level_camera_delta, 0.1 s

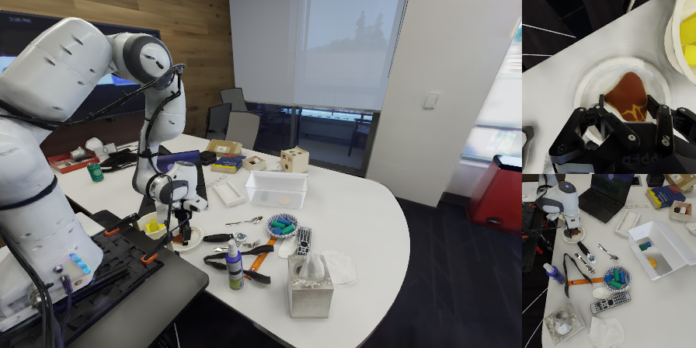R -344 645 665, -19 98 -10, -49 0 87, 70. Camera 654, -1 46 89, 100 2 0

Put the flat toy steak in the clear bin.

R510459506501504499461
